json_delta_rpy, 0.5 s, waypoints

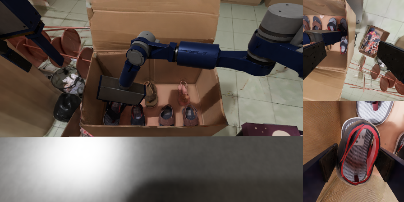R 367 157 72, -7 39 -92, 0 -92 -39, 54. L 370 274 351, -1 -17 -99, -5 98 -17, 85. Base. Head 0 63. Camera 119 0 628, 45 0 -89, 0 -100 0

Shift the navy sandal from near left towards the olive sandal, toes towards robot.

{"right": {"position": {"x": -10.0, "y": 0.0, "z": -20.0}, "rotation": {"roll": -4.3, "pitch": 0.1, "yaw": 0.3}, "grip": 0.15}, "left": {"position": {"x": -0.7, "y": 0.3, "z": 0.8}, "rotation": {"roll": 0.7, "pitch": 0.3, "yaw": 0.2}, "grip": 1.00}, "head": {"pan": 0.0, "tilt": -0.2}}
